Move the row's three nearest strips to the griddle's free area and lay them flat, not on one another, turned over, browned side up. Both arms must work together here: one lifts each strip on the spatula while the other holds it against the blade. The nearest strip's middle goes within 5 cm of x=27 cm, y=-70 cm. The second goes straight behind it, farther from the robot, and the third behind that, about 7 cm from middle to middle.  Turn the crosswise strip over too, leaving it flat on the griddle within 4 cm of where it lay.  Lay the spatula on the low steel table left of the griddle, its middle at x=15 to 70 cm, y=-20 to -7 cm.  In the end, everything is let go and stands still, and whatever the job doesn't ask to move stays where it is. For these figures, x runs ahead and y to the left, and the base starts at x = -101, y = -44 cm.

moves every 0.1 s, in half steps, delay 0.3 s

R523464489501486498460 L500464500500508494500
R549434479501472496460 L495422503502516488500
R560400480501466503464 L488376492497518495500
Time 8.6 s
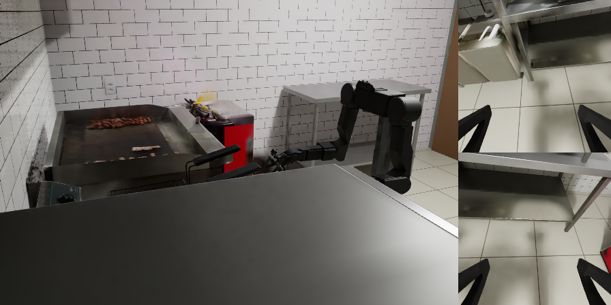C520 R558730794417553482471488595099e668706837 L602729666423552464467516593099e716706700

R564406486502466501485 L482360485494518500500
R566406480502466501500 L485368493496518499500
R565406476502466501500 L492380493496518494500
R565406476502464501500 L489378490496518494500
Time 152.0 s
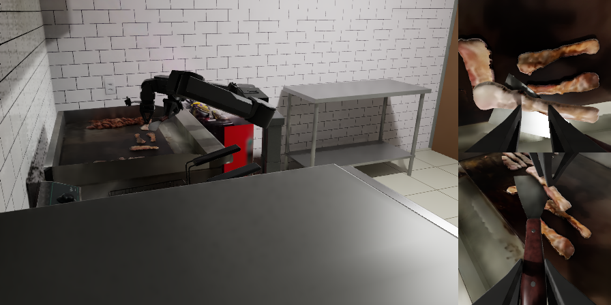C520 R422635752469556424407496535024e457608864 L404634720492600498489501599030e466572675

L496490499
L496492499
L496494497
L496494497
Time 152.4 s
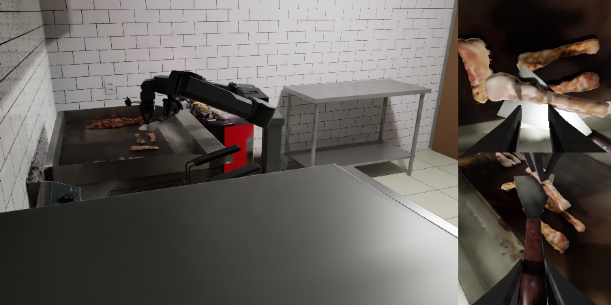C520 R421636754467557425408496538024e458607865 L404634720492600498489501599030e466572675

L496494497
L496496497
hold
hold
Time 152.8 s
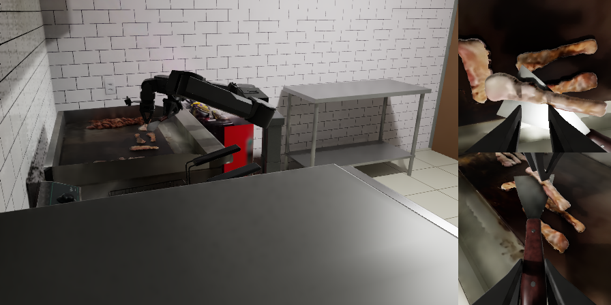C520 R421636754467558425408496538024e458607865 L404633720491600499489500599030e466572675

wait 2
L497476493497508508500
L493454489494514513500
L496452483491520519500
L497466475489524523500
R500500502496500499490 L505486477487528520517
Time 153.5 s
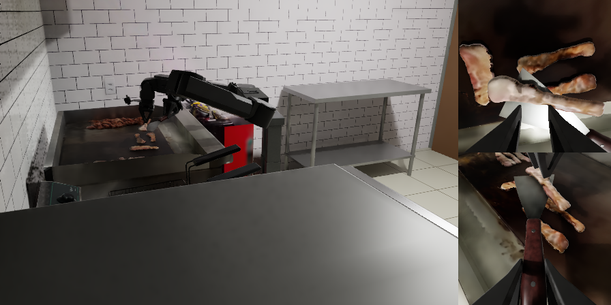C520 R421636754466558425408496538024e458607865 L402630720488599498492501600030e466571675

L509490479487528520517
R499504504494500497490 L509490477487528520509
R502506500494498497490 L510494475487528520500
R500506500494498497490 L512498475487526520500
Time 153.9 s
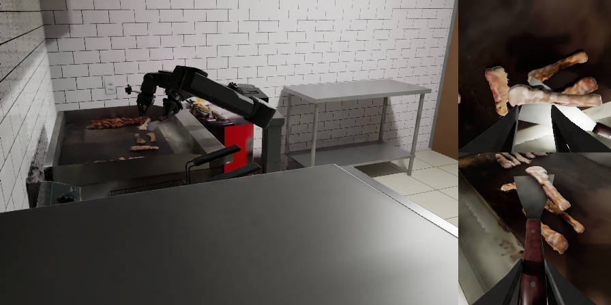C520 R421635755466557425408496539024e458607865 L399623716470595494508508599041e471567670

R500508502492500497490 L514500476487528520500
R497510504493500495490 L514502476487528520500
R497510504493500495490 L512504473487526520500
R496504501492500497490 L514508476485528520500
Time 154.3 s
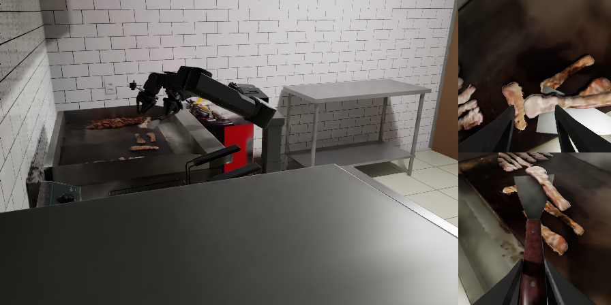C520 R421635754466554423407496537024e459607866 L398619712452587494524520595046e476567663

R498506502492500497490 L515510478487528518500
R496506501492502497490 L518512476487526518500
R496506501493502495490 L516512476487526520500
R498506502493500495490 L519518480487526518500
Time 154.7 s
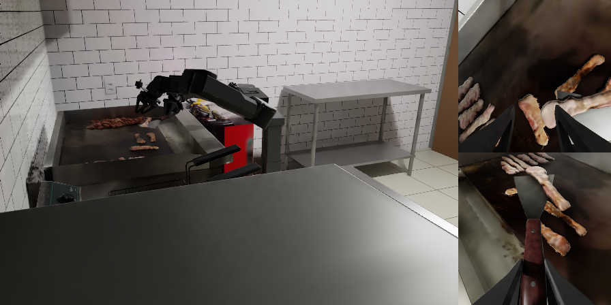C520 R422635755468552421407497536024e460609867 L397618708436576497537535586046e481568655

R497506504491500495490 L519518480487526518500
R495506503493502495490 L521520483487528518500e527534451
R493506503497502495490 L519522480489526519500e525540449
R496504501 L520532485494526515500
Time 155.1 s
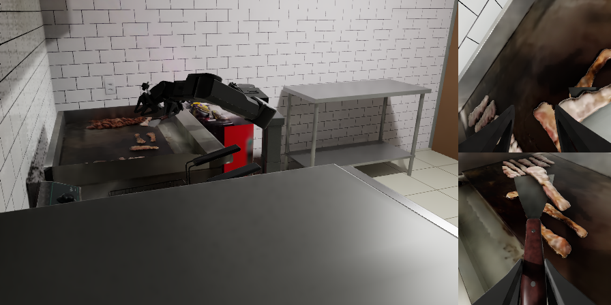C520 R422635754468549419407498536024e460610868 L397618704424565502543548576046e486570648

R494504501 L520534491490526515500
R494504501 L520534491488526516500
R496502501 L520538491488526516500e520548460
L522542489490526515500e520554458
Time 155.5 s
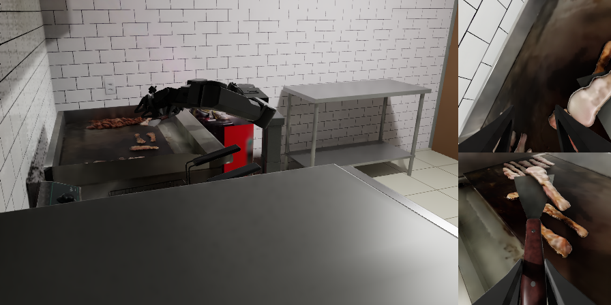C520 R422636755468548418407500536024e460610868 L398618700414549514547565560046e492576639

L519536493494526515500
L519528497491524519500
L518532499490526517500
L520546499488526514500e514546474
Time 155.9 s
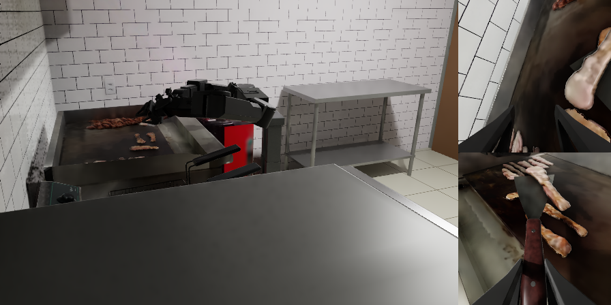C520 R421636755468548418407501537024e460611868 L399622699411538525546576546046e495582633

L515540494490524517500e514550474
L513532494494522515500
L507524491491520519500
L502518488497510510500
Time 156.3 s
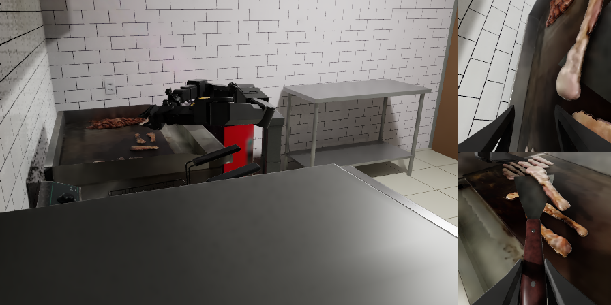C520 R421636755468548418407501536024e460611868 L401624699412526540538588528046e497588629

L498530484495508505500
L501524492492516513500
L500526488495510509500e503530490
L498528486495512509500e501534490
